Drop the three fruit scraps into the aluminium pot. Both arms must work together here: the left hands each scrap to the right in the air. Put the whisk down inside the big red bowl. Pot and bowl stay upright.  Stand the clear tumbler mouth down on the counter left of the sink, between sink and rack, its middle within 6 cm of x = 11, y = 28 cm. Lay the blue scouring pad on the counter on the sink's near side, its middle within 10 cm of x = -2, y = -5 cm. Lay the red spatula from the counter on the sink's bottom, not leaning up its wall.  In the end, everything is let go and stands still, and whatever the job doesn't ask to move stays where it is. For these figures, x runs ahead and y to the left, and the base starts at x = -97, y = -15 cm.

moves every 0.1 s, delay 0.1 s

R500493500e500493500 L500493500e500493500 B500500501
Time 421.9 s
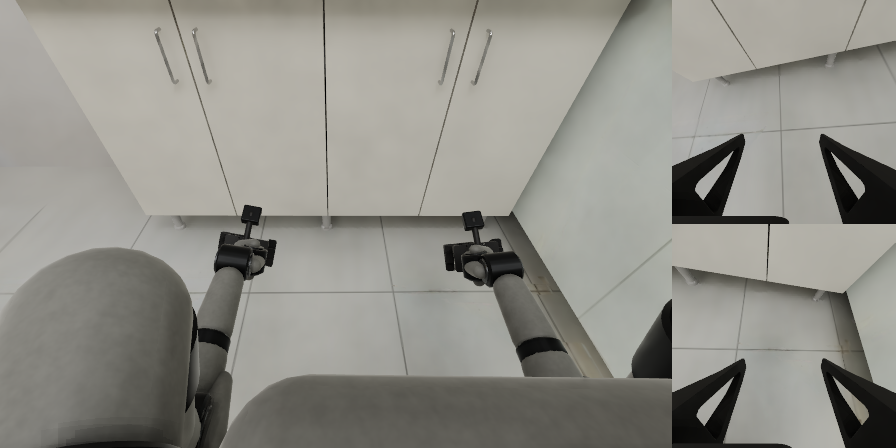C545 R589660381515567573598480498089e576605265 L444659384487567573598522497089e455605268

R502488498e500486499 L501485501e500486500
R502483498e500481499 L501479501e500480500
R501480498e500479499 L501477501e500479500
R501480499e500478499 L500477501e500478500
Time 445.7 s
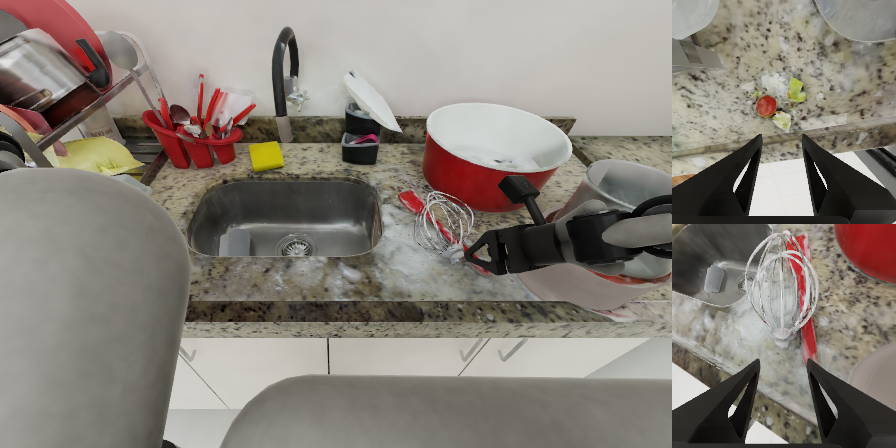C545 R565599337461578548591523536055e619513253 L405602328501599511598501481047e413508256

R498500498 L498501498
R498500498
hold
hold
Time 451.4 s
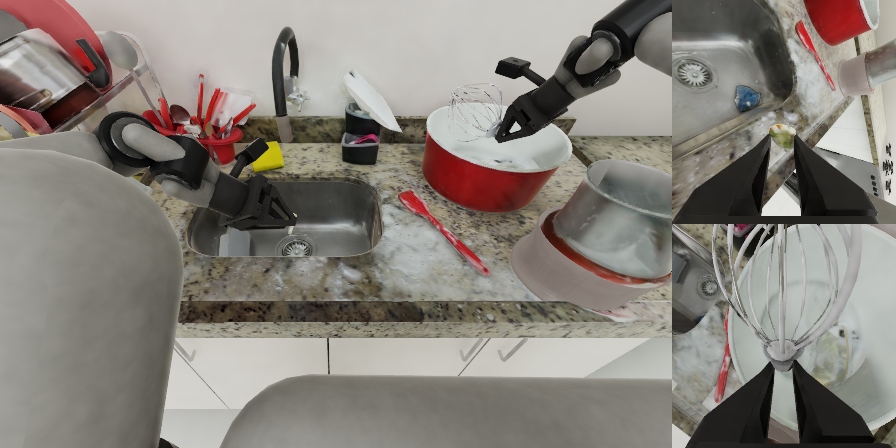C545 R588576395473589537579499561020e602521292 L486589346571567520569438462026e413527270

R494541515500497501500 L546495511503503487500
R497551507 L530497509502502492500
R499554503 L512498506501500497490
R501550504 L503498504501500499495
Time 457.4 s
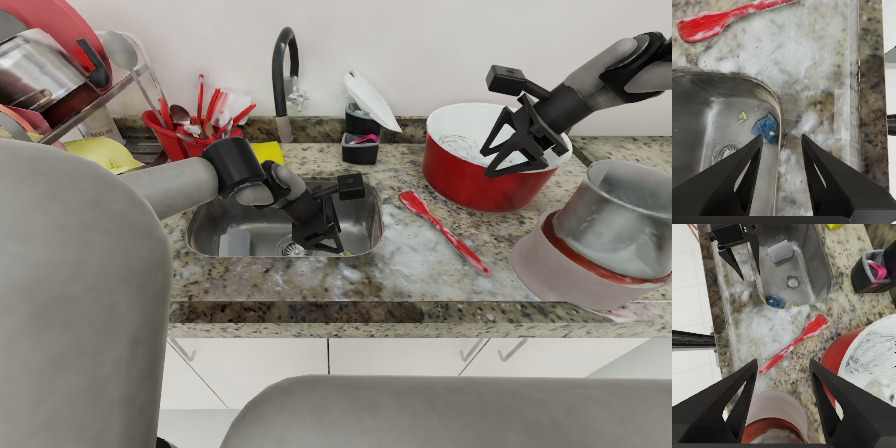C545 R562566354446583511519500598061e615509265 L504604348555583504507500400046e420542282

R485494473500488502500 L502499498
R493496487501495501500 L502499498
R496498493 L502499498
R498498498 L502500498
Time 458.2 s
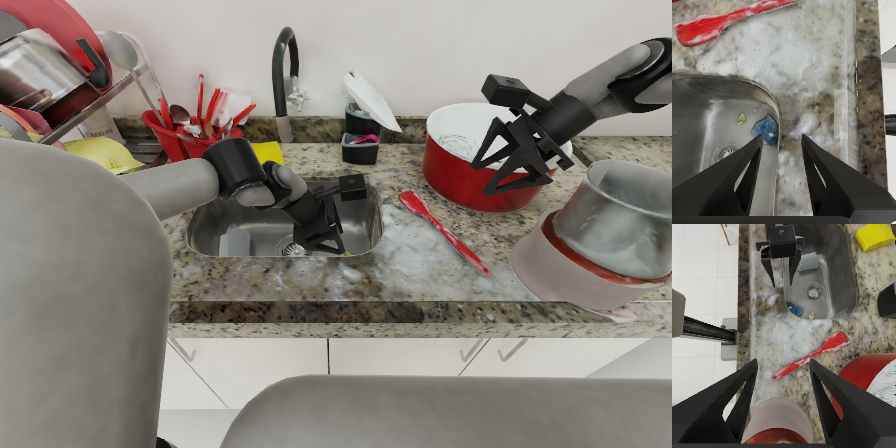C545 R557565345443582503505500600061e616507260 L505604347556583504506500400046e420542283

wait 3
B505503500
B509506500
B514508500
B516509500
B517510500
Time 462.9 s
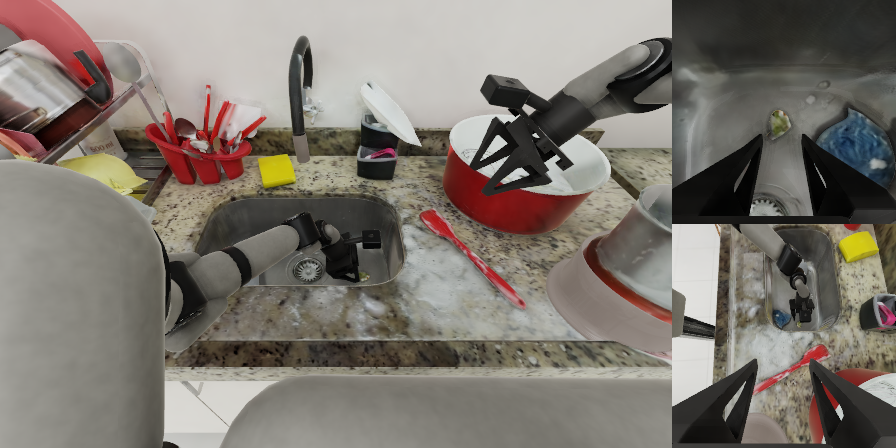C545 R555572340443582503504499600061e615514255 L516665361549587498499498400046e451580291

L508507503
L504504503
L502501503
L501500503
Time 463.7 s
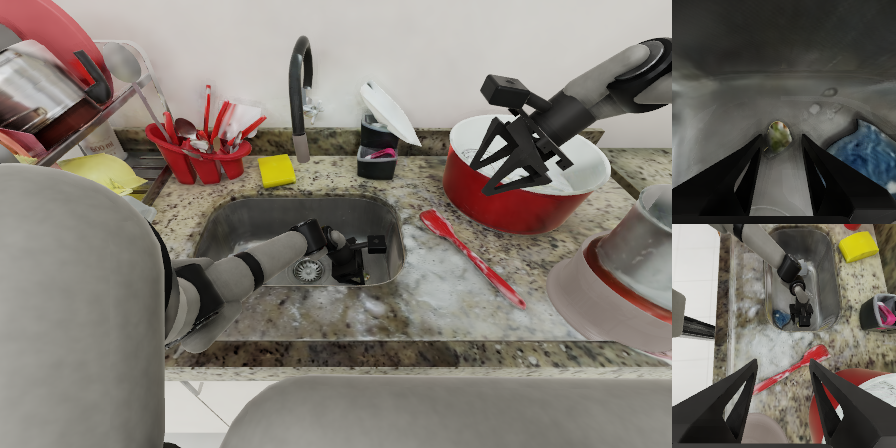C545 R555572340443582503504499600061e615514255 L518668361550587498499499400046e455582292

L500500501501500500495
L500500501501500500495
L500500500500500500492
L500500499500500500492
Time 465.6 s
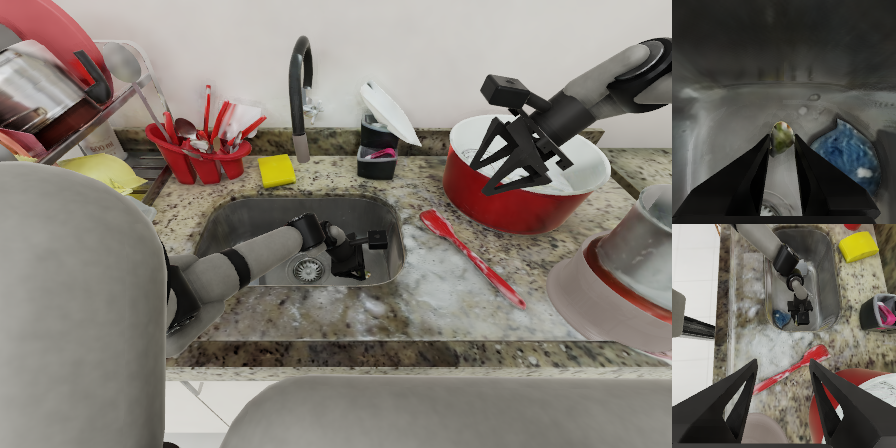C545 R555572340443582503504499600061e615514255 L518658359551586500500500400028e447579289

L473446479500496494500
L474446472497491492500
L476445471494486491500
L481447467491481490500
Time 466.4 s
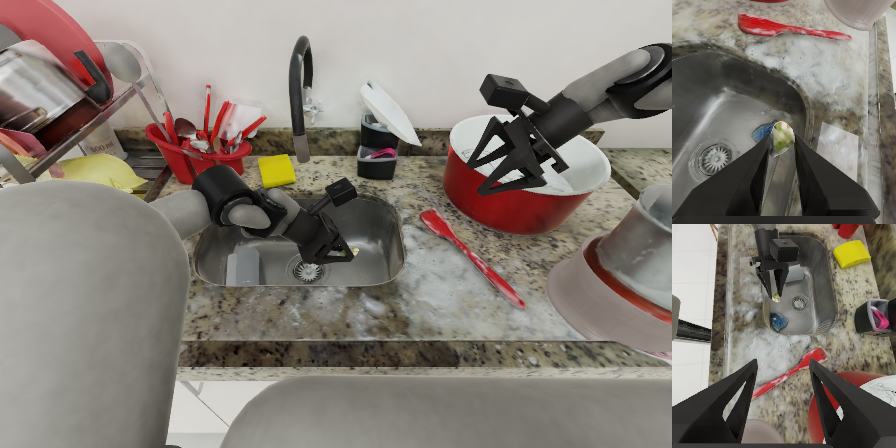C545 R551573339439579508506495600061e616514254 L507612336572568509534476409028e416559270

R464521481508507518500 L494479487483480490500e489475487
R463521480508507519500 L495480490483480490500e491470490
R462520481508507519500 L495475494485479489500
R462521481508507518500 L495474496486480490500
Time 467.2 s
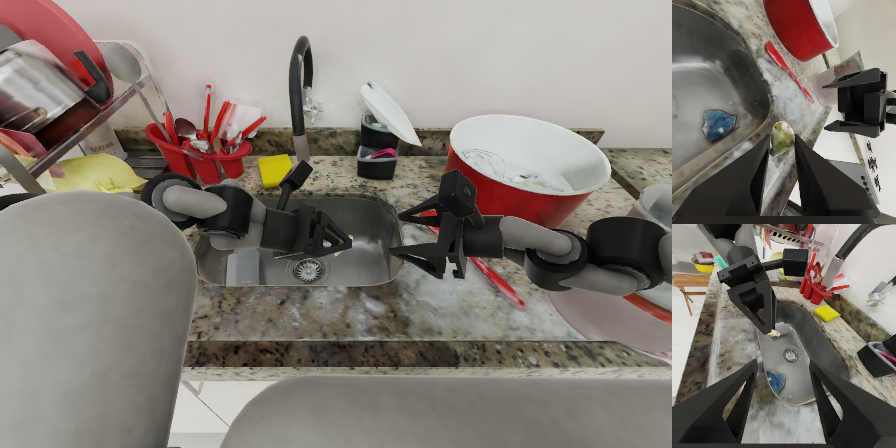C545 R521588325414533539533477592061e618528255 L505596327582552522556430457028e410540260

R480510490503501508500e495520516 L498496503e502487500
R493505498502502503500e496506509 L497496507
R497500500 L499495508
R499496503 L500497505
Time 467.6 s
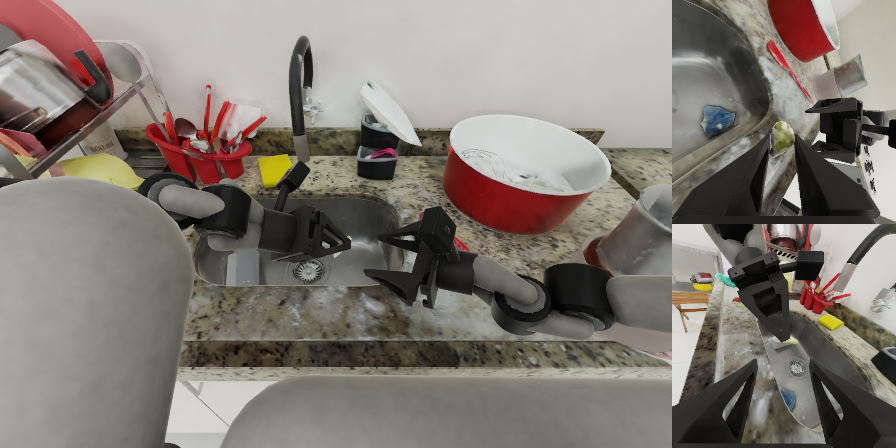C545 R514593320412523542537479590061e617537261 L505595326582553523557429459028e410536259

R500497502 L499497505
R500497502 L500497503
R500498502 L500498502
R500498501
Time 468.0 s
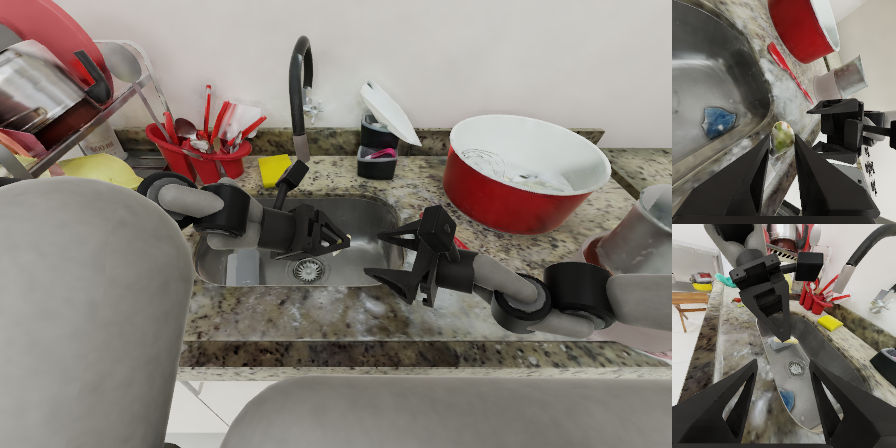C545 R514592321412523542538478590061e617537261 L504595327582552524557429459028e410536259

hold
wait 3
R494502504
R487504508
R477510513
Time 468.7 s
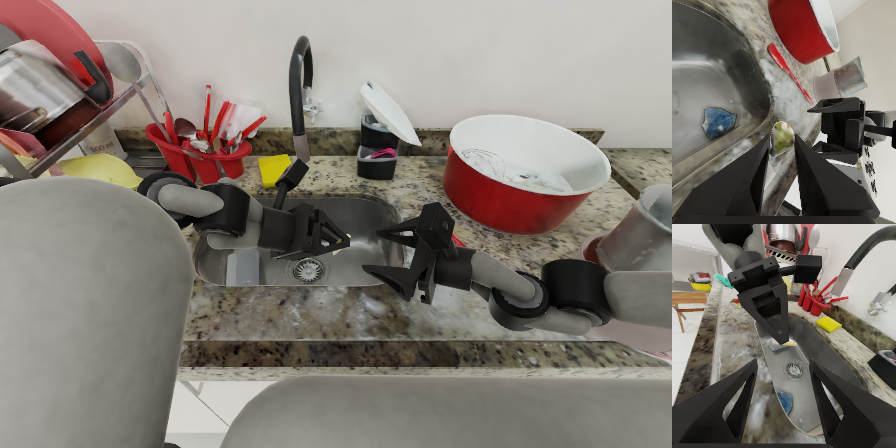C545 R513591322412522542538477590061e617538262 L504595327582552524557429459028e410536259

R471514517500500500500
R473512512
R479508507
R489506505
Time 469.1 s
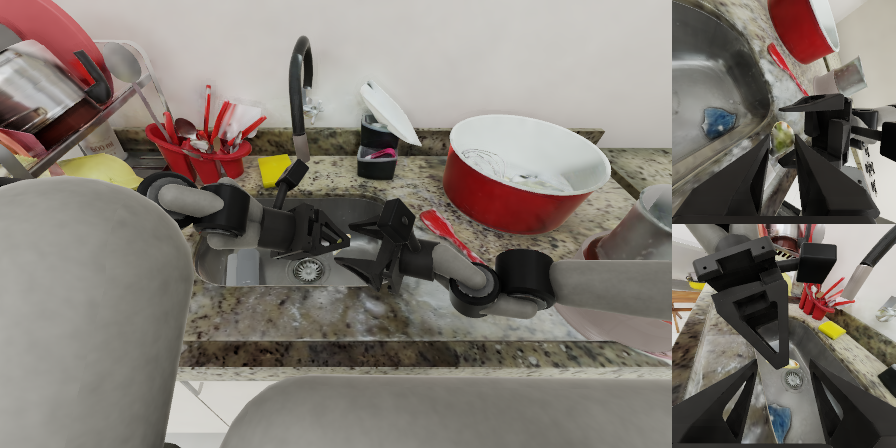C545 R503594328412521542537475590061e613547271 L504595327582552524557429459028e410536259

R494506504
R497504502
R500504501
R502505501
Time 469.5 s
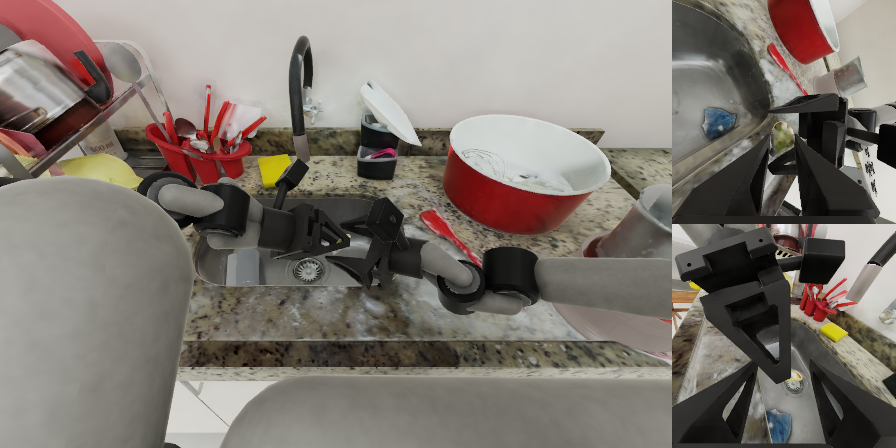C545 R500595329412521542537475590061e612550273 L504595327582552524557429459028e410536259

R501505501
R501505501
R501504501
R501503500
hold
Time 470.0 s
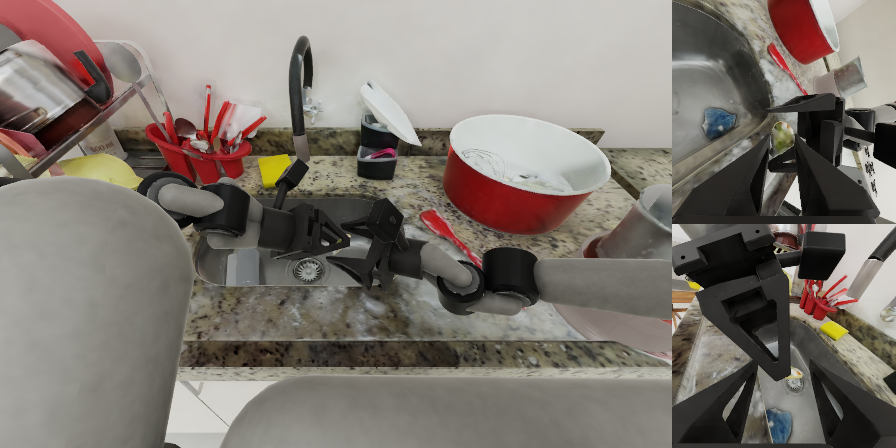C545 R500596329412521542537476590061e612550273 L504595327582552524557429459028e410536259

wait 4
R500499500500500500495
R500499500500500500495
R500499500500500500492
R500499500500500500492
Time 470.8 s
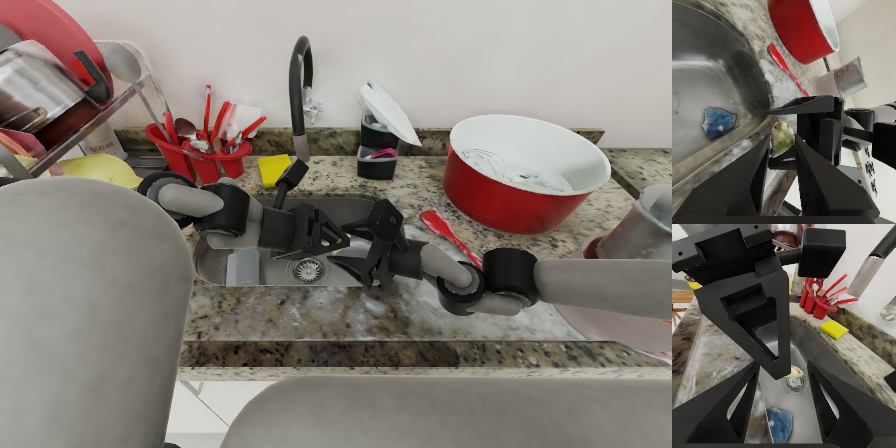C545 R500596329412522542537476590055e612550273 L504595327582552524557429459028e410536259

R500499500500500500492
R500499500500500500492
R500499500500500500492
R500499500500500500492
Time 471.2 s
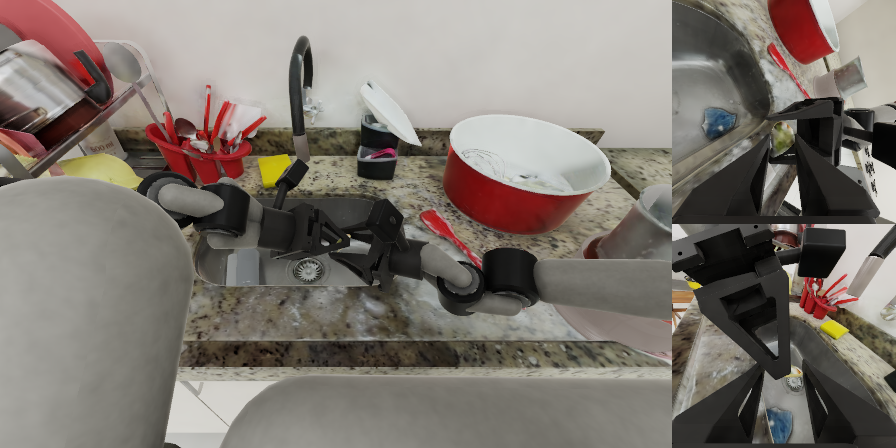C545 R500596329412522542537476590042e611550273 L504595327582552524557429459028e410536259

R500499500500500500492
R500500500500500500492
R500499500500500500495
R500499500500500500495
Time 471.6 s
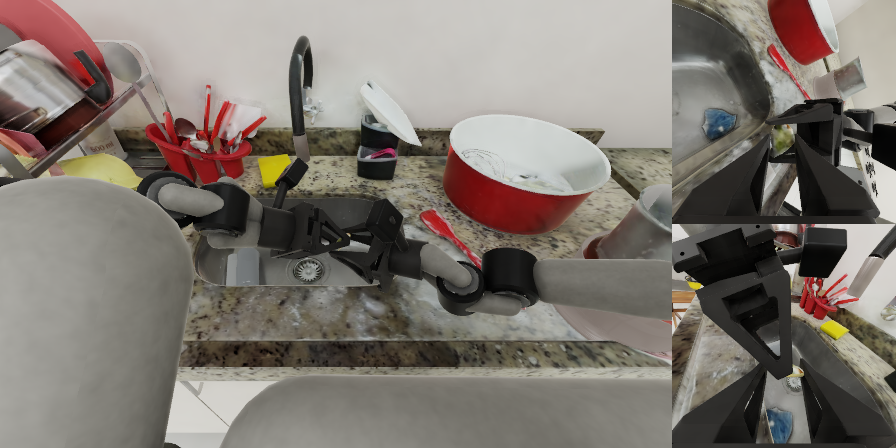C545 R500596329412521542537476590038e611550273 L504594327582552524557429459028e410536259

R500499500500500500506
hold
hold
hold
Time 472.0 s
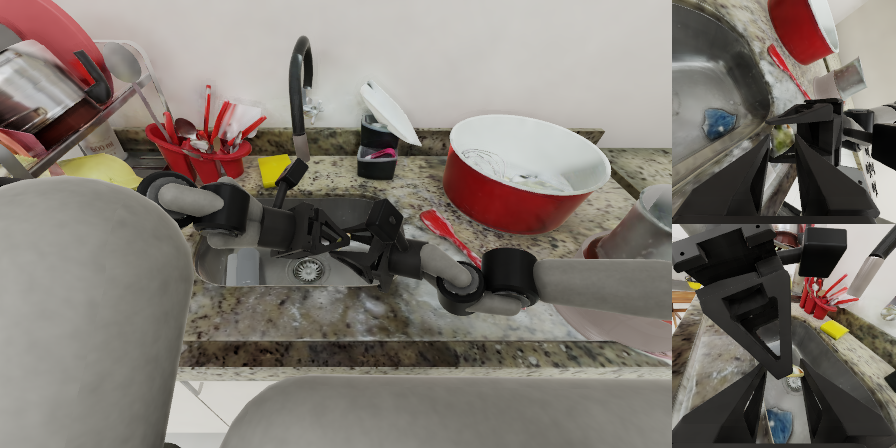C545 R500596329412521542537476590038e611550273 L504594327582552524557429459028e410536259

L500500500500500500520
L500500500500500500520
L500499500499500500513
hold
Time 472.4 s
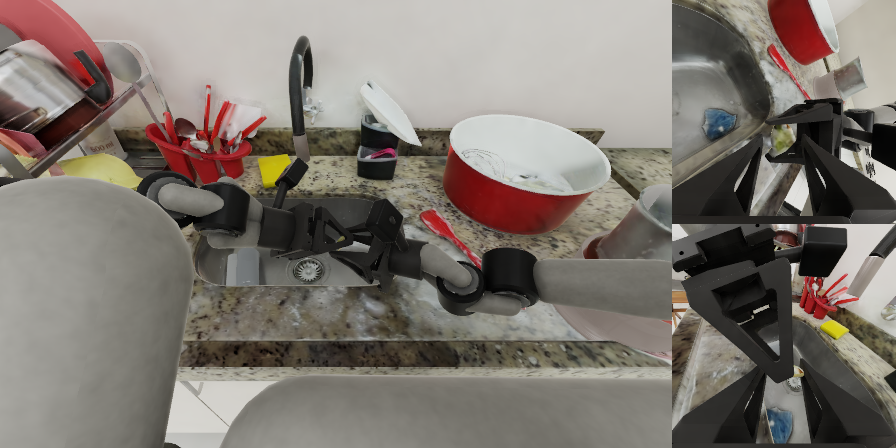C545 R500596329412522542537476590038e611550273 L504594327582552524557429459046e410536259

hold
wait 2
L497498499
L495497499
R504498500499499499500 L480488494500500501500
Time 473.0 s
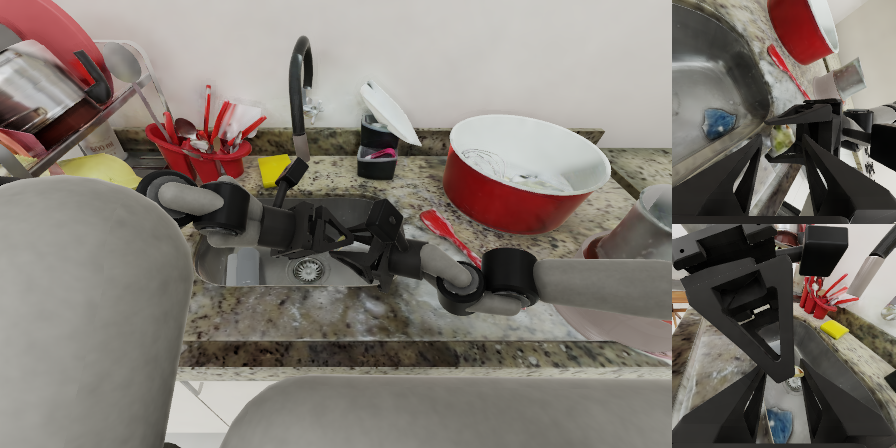C545 R500596329412522542537476590038e612549272 L504594327582552524557429459047e410534258

R509497500499499497500 L465480491500500503500
R533489498496498489500 L448488489501500515500
R554481496493496482500 L441500486500501524500
R568477500493497478500 L438506481499503529500
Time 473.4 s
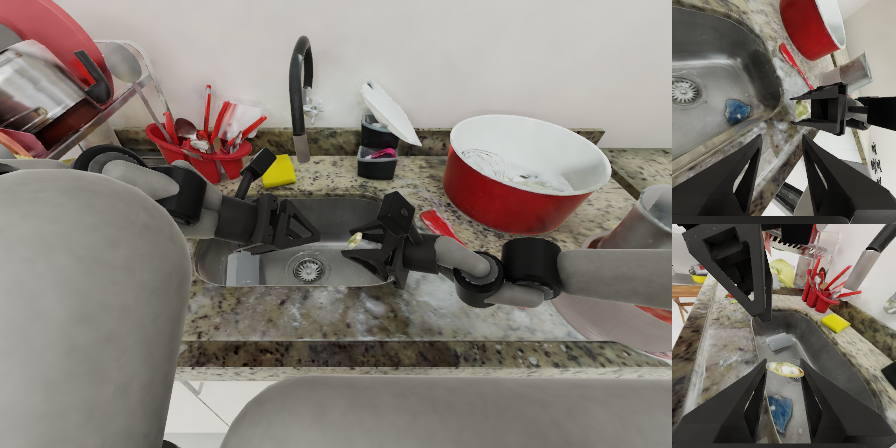C545 R508594328413532538533478592038e614541267 L488590324575562524566436459047e412518250

R568479500493498478500 L437507482499503531500
R565477499493497479500 L436508483499503531500e509483479
R565475500493497479500 L435509484499502531500e506491481
R566475499493497478500 L438506491501503528500
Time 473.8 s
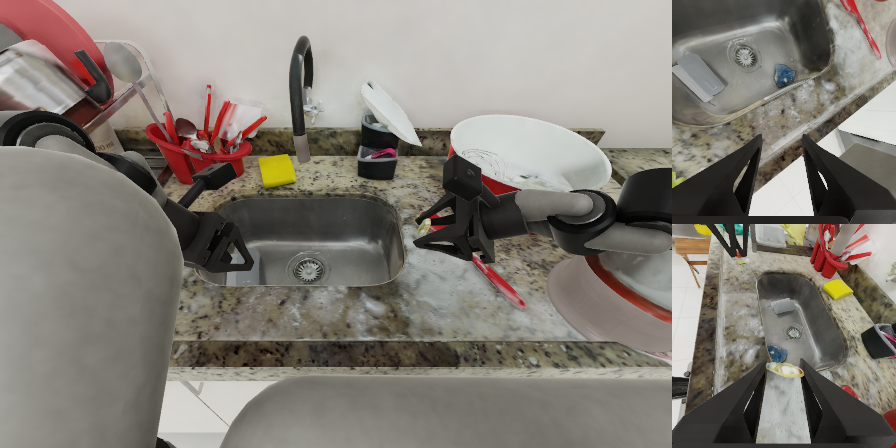C545 R535587327426561528521482596038e616517249 L462595315543589518584468457047e416506242

R566476498493497478500 L441506493501503524500
R567477499493497478500 L440513489497502520500
R567477499493497479500 L444516490496501515500
R566478499492498479500 L446518493496501509500
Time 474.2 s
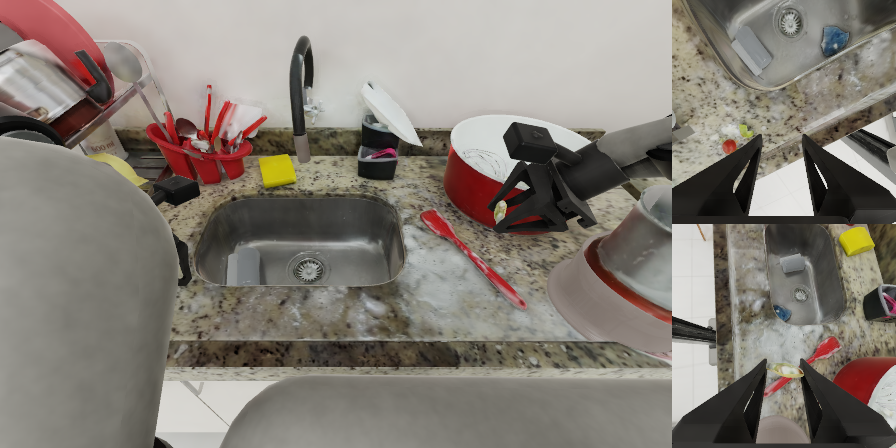C545 R561578325447583515511489599038e614507237 L438599313514598517588496453047e418504239

R567479499492499479500 L448520495495502505500
R564483499493502482500 L452520497496502503500e496509504
R563487499494505485500 L456519498496501502500e494511505
R561492499495510488500 L473512502
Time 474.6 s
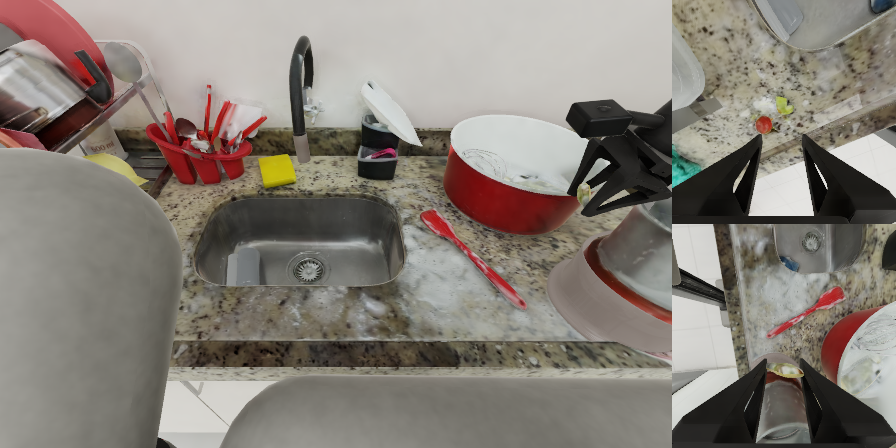C545 R587571325471595505509497600038e613505233 L416607310505599509588500452047e417505240

R560495500496514490500 L484506505500502500500
R559501500496518493500 L494506499
R558505500497521495500 L499503500
R554506500498521496500 L502500502
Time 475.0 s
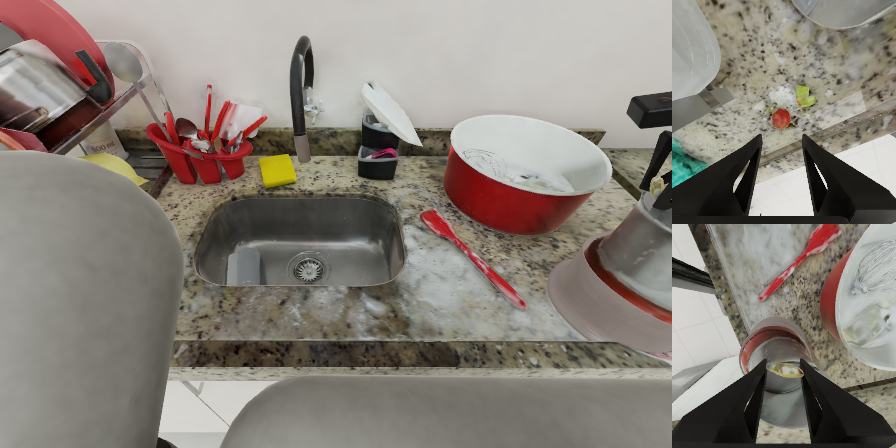C545 R610569325483598505530500595038e613504233 L409609311504600508587500451047e416507241

R552505501499520496500 L502500502
R539503502499515497500 L502500502
R525503502499509497500
R510501502500503498500
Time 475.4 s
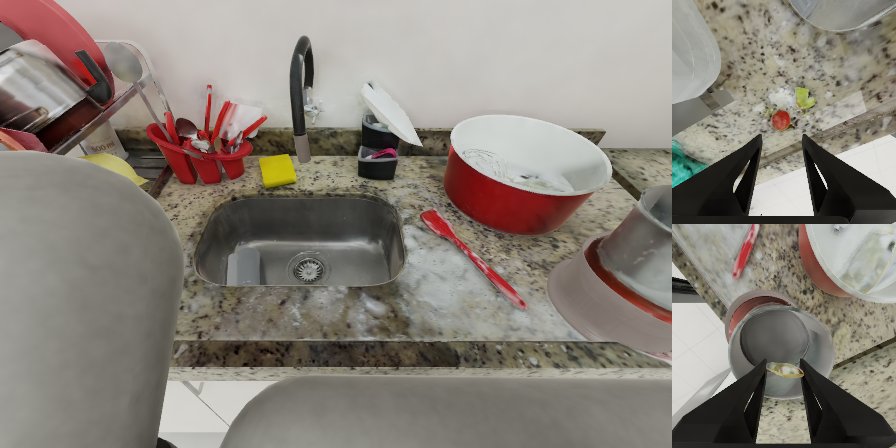C545 R628571325488599507553500585038e613505235 L409609311504600508587500451047e416507242

R504500501
R503499501
R503499501
R503499500
R503499500
R502499500
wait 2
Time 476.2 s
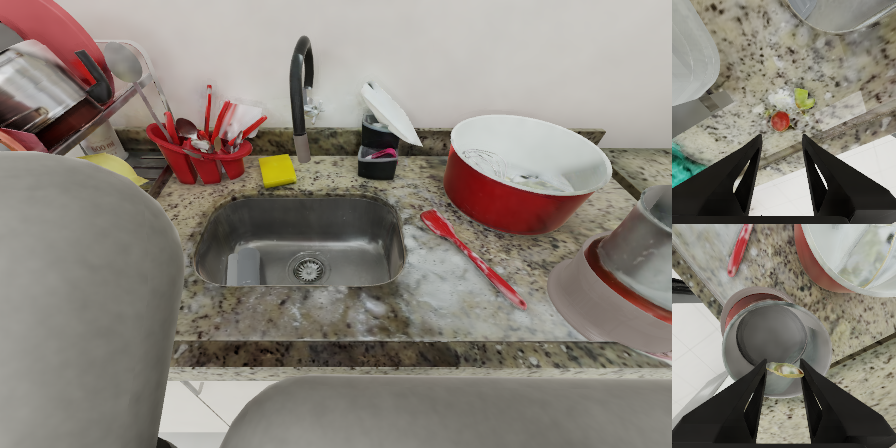C545 R629572325489599507554500584038e614505235 L410610311505600508587500450047e416507242

hold
R500499500500500500519 L499504500
R500499501500500500519 L499509500
R500499500500500500511 L498518500500501500500
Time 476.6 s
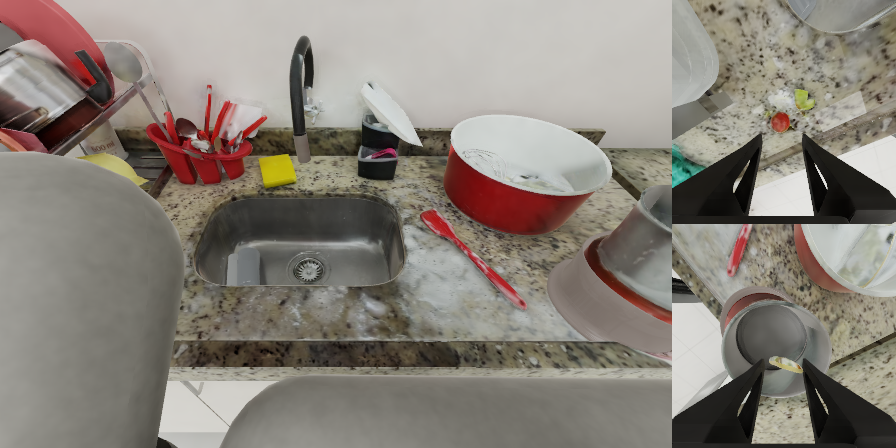C545 R630572325490599507554500584050e614505235 L410610311505600508587500450047e416508242

L497524501
L497523500
L499517500
L498509501
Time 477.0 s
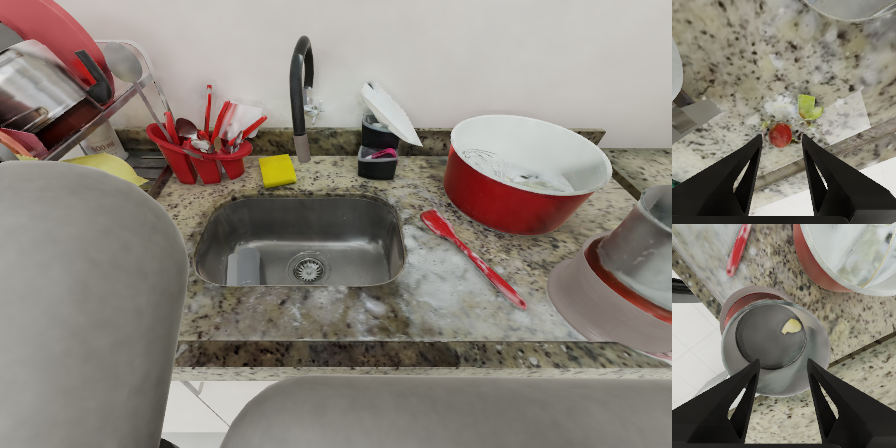C545 R630572325490599507554500584055e614505235 L410618312506599508586499449047e414512245

L498506500
L497502499
L497501499
L497500499
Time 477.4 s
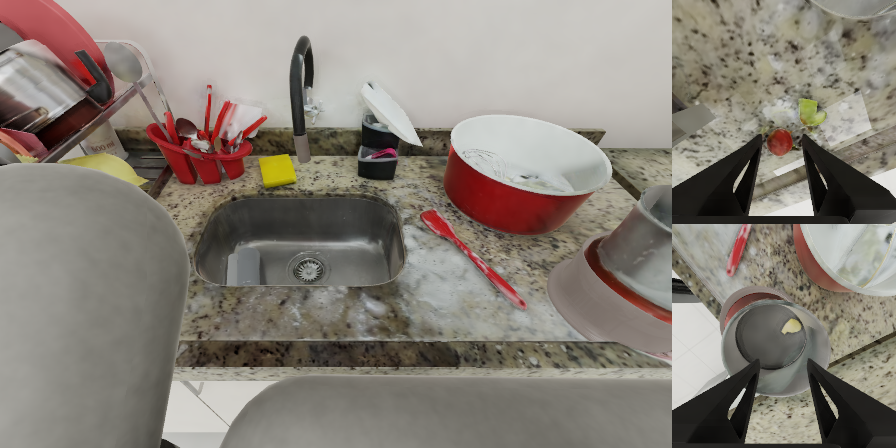C545 R630572325490599507554500584055e614505235 L410620312506599508586499449047e414513246

L497500499
L497500499
L497500499
L497500500
L498500500
hold
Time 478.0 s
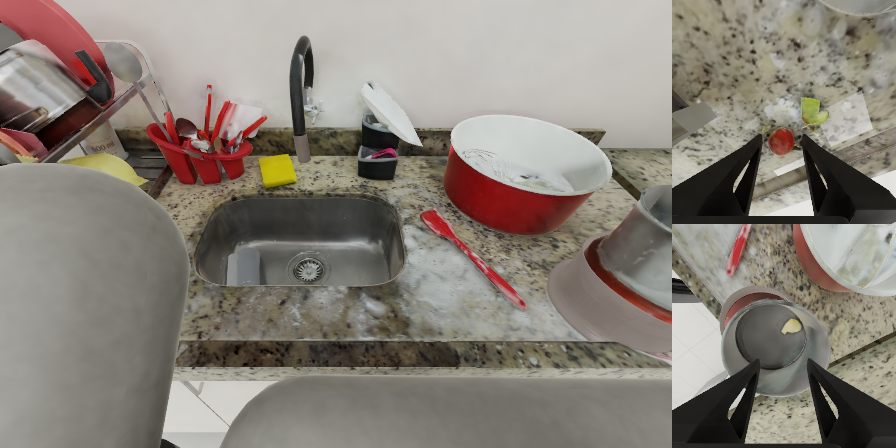C545 R630572325490599507554500584055e614505235 L409621312505599509586500449047e414513246

hold
hold
L500499499500500500495
L500499499500500500495
L500499500500500500492
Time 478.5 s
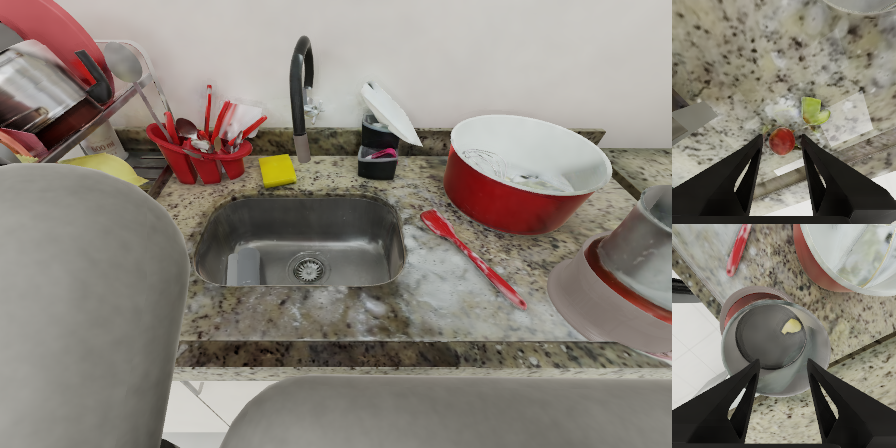C545 R630572325490599507554500584055e614505235 L409621312505599509586500449044e414513246

L500499501501500500492
L500499500501500500492
L501499500500500500492
L500499500500500500492
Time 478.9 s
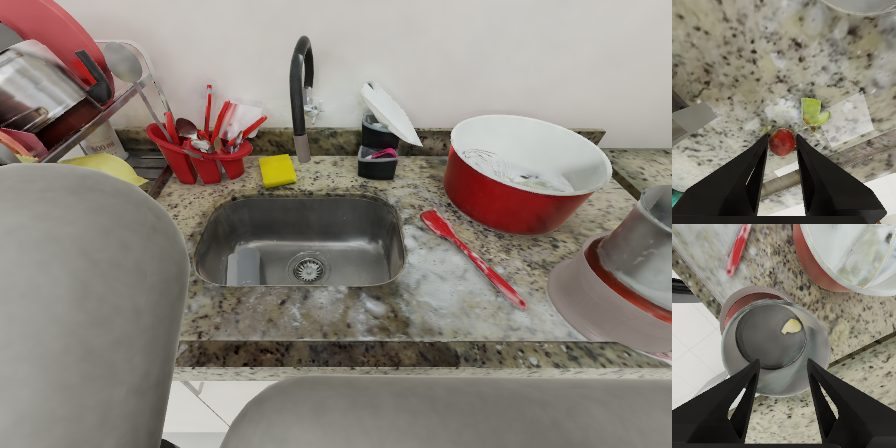C545 R630572325490599507554500584055e614505235 L409621312505599509586500449032e414513246

L500499501500500500492
L500499500500500500492
L500499500500500500492
L500499500500500500492
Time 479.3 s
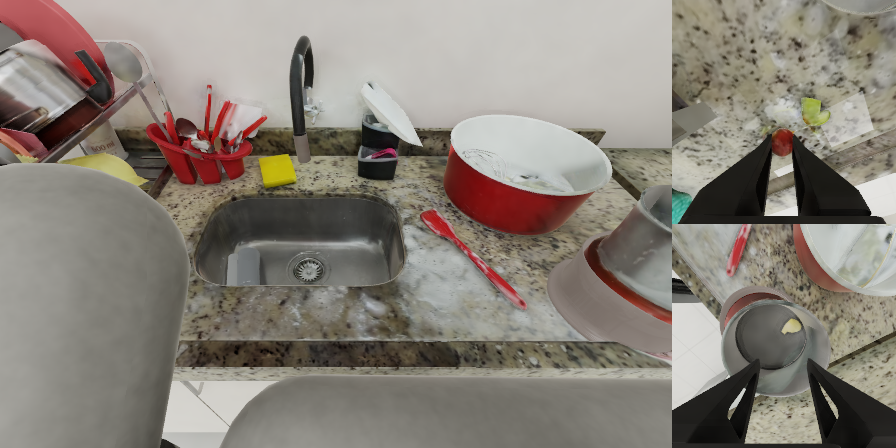C545 R630572325490599507554500584055e614505235 L409621312505599509586500449022e414513246

L500499500500500500495
L500499500500500500495
L500499500500500500506
hold
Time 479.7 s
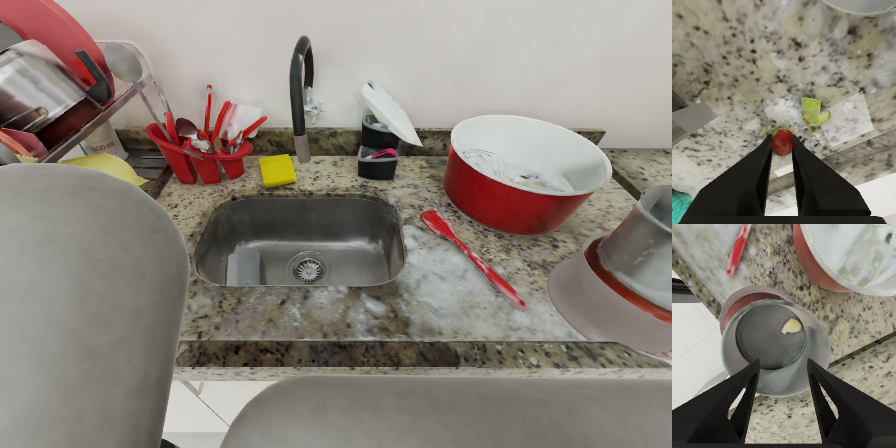C545 R630572325490599507554500584055e614505235 L409621312505599509586500449022e414513246

hold
hold
R485498500500494501500 L501490500
R469496499500488502500 L502480500
R447494498501478504500 L506464500
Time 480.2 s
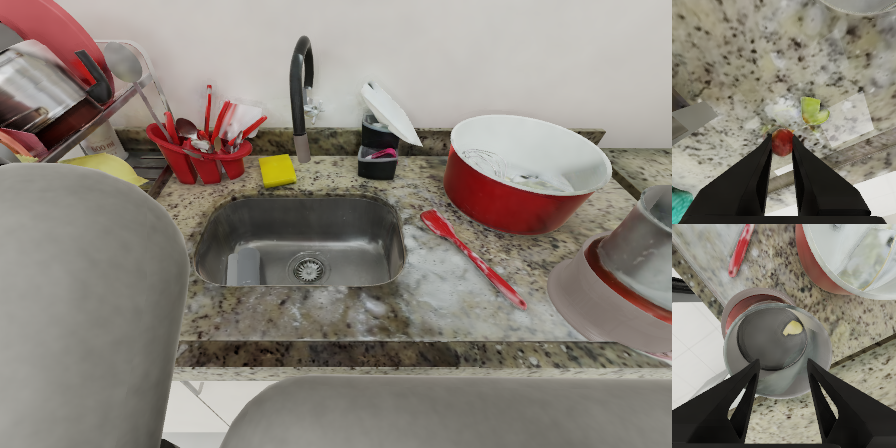C545 R627571325489599507551500586055e613505235 L409619312505599509586500449022e414512245

R436492496501474505500 L510453501500500498500
R432494495503475507500 L523458505501499494500
R432497496504477508500 L534469506501498491500
R434503498507482511500 L553483507500498485500
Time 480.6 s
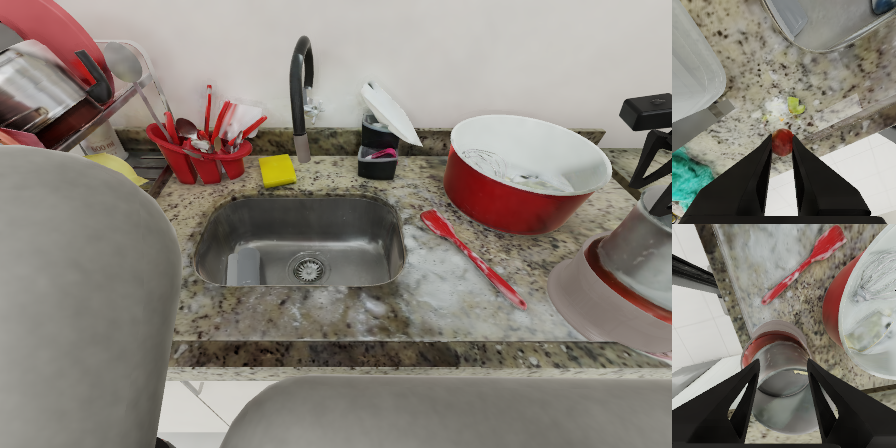C545 R601569324480598504519500598055e613504232 L415604314509599510587497450022e417506241

R433507500509485515500 L564490509500498481500
R432513499509489518500 L569493512501499480500
R433517500510493521500 L567493512502499482500
R432520499511494523500 L567494511501498482500
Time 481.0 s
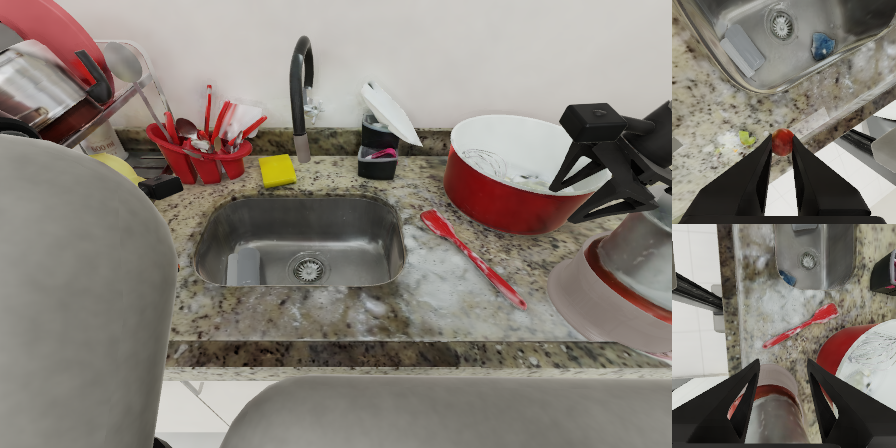C545 R575573325458590512502488599055e613505233 L440600317534593511585475454022e416508242

R433521498510494523500 L567494511502498481500
R432520499510494523500 L568493512502498480500
R431520498510495524500 L568494511501498481500
R430521497510494524500 L568494512502498481500
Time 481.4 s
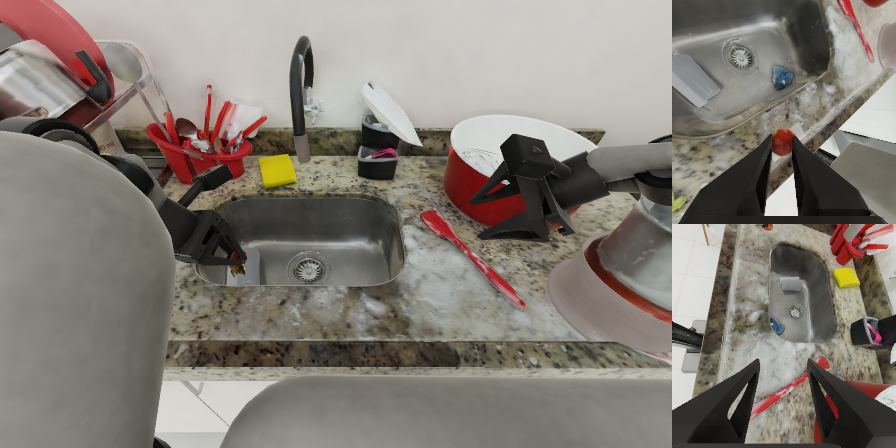C545 R548581326431569522502472596055e615511241 L467598322557581515577454457022e413515248

R431521496511494523500 L569494509501499480500
R431521497511494523500 L565495508500499481500
R434522497509494523500 L563495508501498482500
R441518500505496515500 L547496505501499487500e503519519
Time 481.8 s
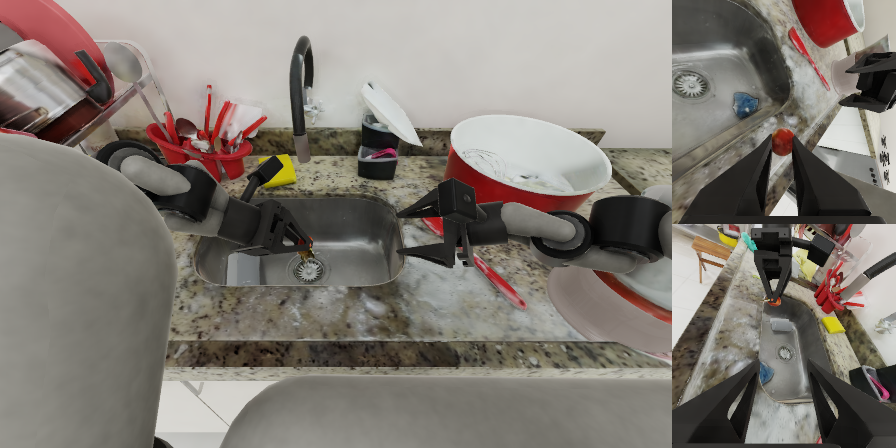C545 R521589326412540526507457590055e617527258 L493595327575563519564436458022e412524256

R449514502502497508500 L532497501500500491500e504510514
R463506507502499503500 L512494506501499496500
R473506508 L504494506
R484504504 L501499501
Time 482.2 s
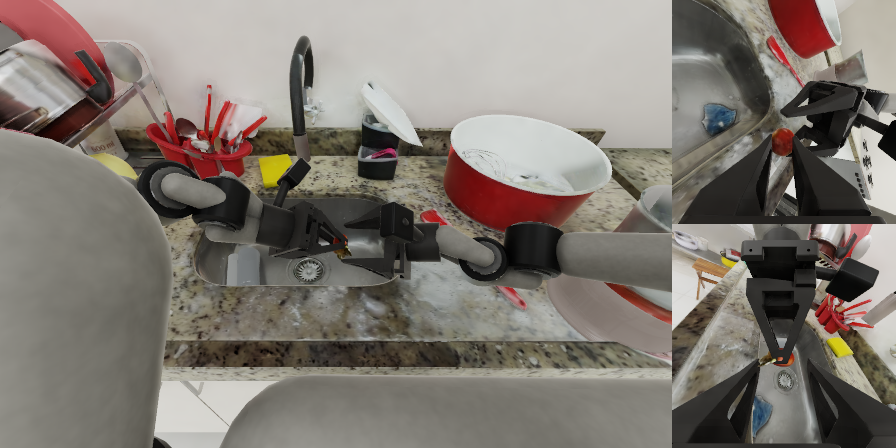C545 R503595327407529524509455589055e613543272 L504595326582554519557429459022e413530261

R490501503 L500499502
R496500503 L500499502
R500500503
R501500502
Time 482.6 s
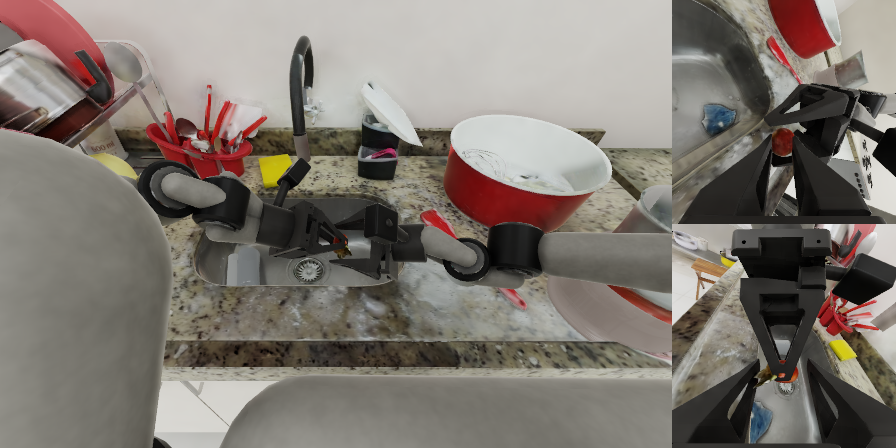C545 R499595328407529523508455589055e611546274 L504595327582554519557429459022e413530261

R501500502
R501500503
R501500503
hold
hold
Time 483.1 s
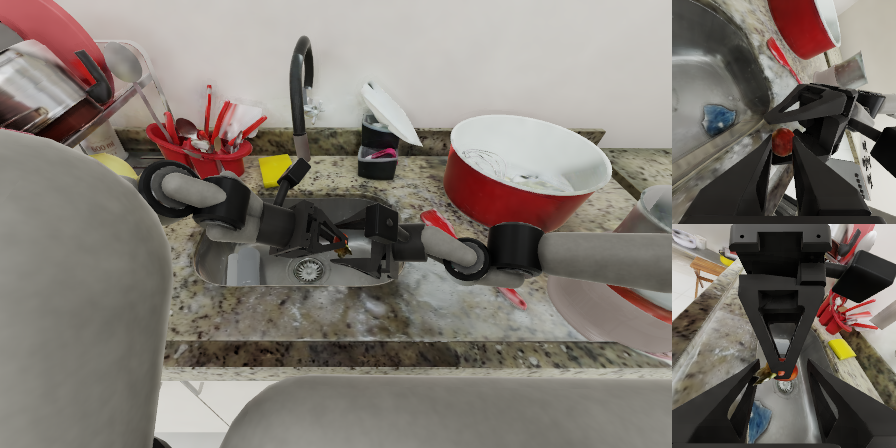C545 R500596328408529524509455589055e611546274 L504595327582554519557429459022e413530261

hold
R500499500501500501495
R500499500501500501495
R500499499500499500492
R499498499500499500492
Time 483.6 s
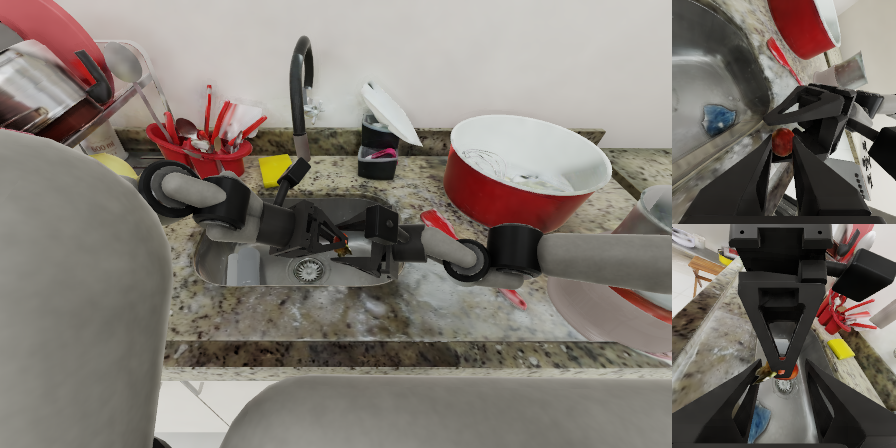C545 R500596328408529525509454589050e611546274 L504595327582554519557429459022e413530261

R499498500500500500492
R499499499500500500492
R499499499500500500492
R500499499500500500492
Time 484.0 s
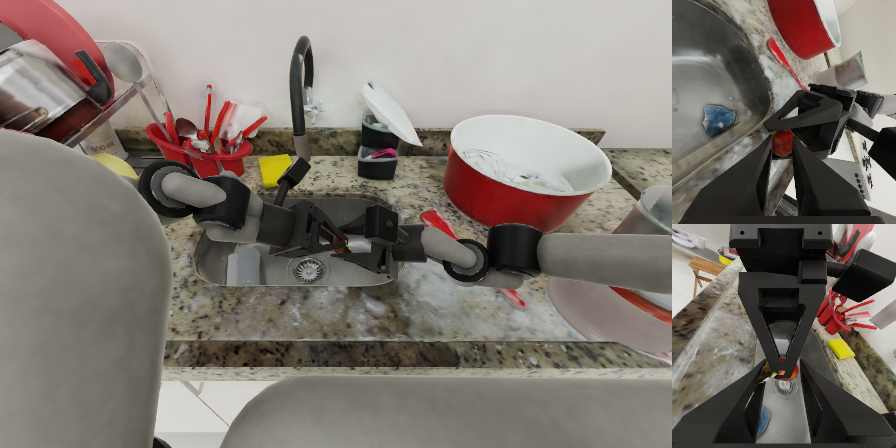C545 R500596328408529525509454589037e611546274 L504595327582554519557429459022e413530261

R500500500500500500492
R500500500500500500492
R500499499500500500492
R500499500500500500492
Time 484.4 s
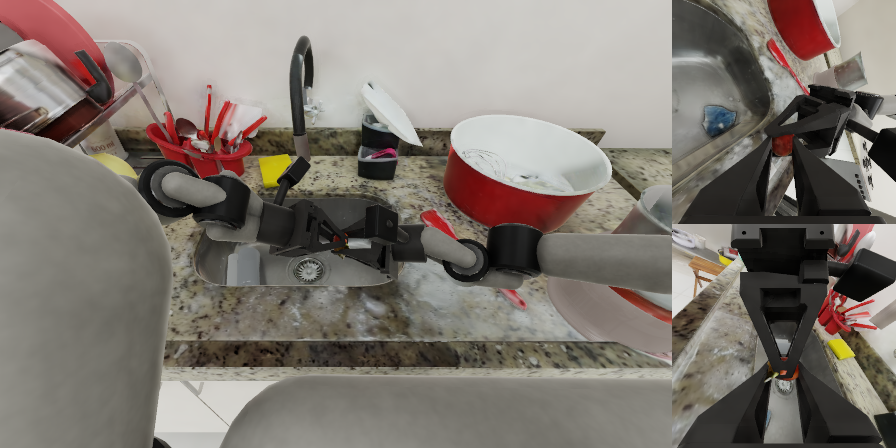C545 R500596328408529525509454589026e611546274 L504594327582554520557429459022e413530261

R500500500500500500495
R500500500499500500495
R500500500500500500506
hold
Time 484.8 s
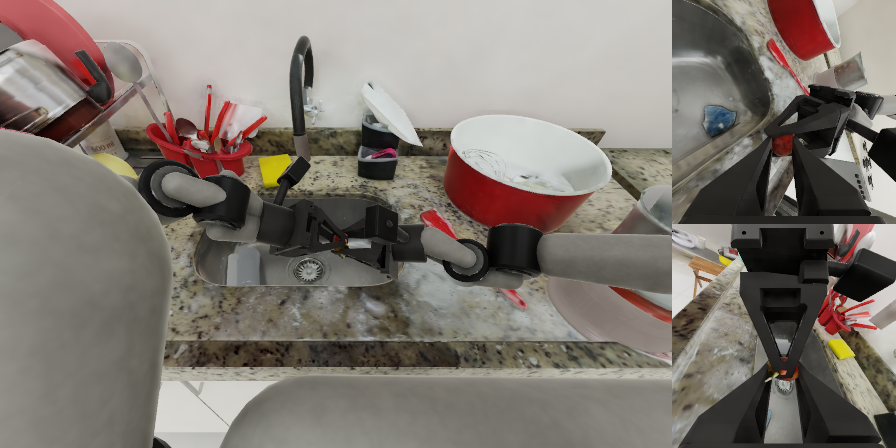C545 R500596328408529525509454589025e611546274 L504594327582554520557429459022e413530261

hold
hold
L500499500500500500527
L500499500500500500527
